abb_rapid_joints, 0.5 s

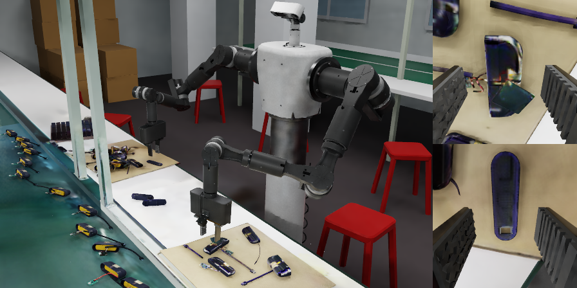R joints -75 40 82 -114 57 113 96, 403 -493 65, 0 0 -100, -94 -34 0, 41. L joints -132 -79 142 -81 -38 100 -65, 596 287 66, 1 -1 -100, 28 -96 1, 53. Camera 1337 1414 872, -53 -78 -34, -83 56 0
T_ROB_R: MoveAbsJ [-75.1,39.7,82.2,-114.0,57.0,113.2,95.6], vmax, fine, tool0;
T_ROB_R: g_MoveTo 41.3;
T_ROB_L: MoveAbsJ [-131.7,-79.1,142.4,-81.5,-38.5,100.0,-65.5], vmax, fine, tool0;
T_ROB_L: g_MoveTo 53.1;

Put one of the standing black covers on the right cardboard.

T_ROB_R: MoveAbsJ [-72.9,41.8,80.6,-111.0,55.5,112.8,94.0], vmax, fine, tool0;
T_ROB_R: g_MoveTo 40.5;
T_ROB_L: g_MoveTo 52.5;
